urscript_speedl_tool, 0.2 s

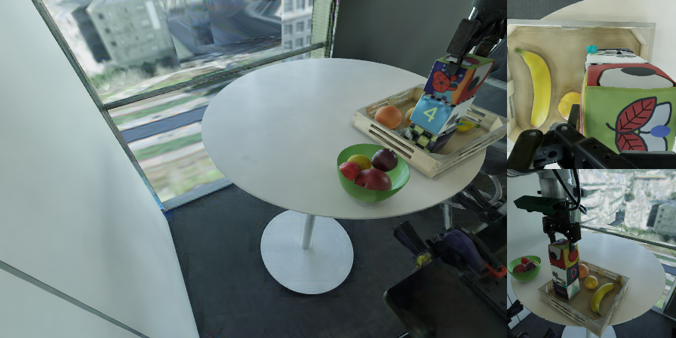R 440 264 533, 0 100 -1, -88 0 -47, 88. Camera 496, -6 71 70, 100 9 0

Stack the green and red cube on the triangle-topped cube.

speedl(in_tool([0.000, -0.001, -0.084, 0.00, 0.00, 0.00]), a=5)
rq_move(1)
